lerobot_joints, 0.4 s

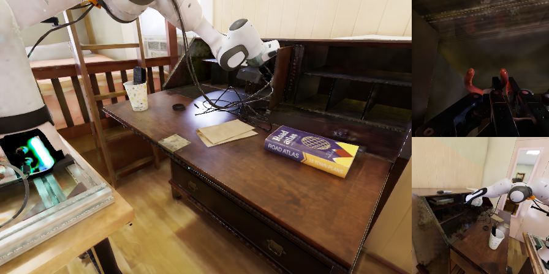R joints -2 64 -17 -66 41 173 -23, 877 -243 47, 66 -21 -72, 30 95 -1, 9. Camera -31 -639 268, 65 60 -46, 68 -74 -1
{"j1.pos": -1.7, "j2.pos": 64.3, "j3.pos": -16.7, "j4.pos": -66.1, "j5.pos": 40.6, "j6.pos": 172.6, "j7.pos": -23.3, "grip.pos": 11}

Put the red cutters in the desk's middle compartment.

{"j1.pos": -2.2, "j2.pos": 71.6, "j3.pos": -18.8, "j4.pos": -56.6, "j5.pos": 39.5, "j6.pos": 170.0, "j7.pos": -19.2, "grip.pos": 0}
